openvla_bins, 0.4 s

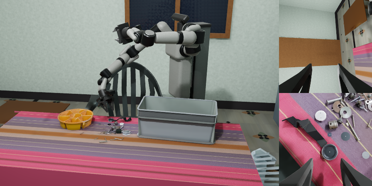R -188 106 1924, 38 92 -13, -77 23 -60, 41. L -127 -309 1626, -64 -3 76, 26 93 26, 39. Camera 829, 0 -94 -34

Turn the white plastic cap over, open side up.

141 135 120 157 125 149 116 128 128 128 128 128 128 114
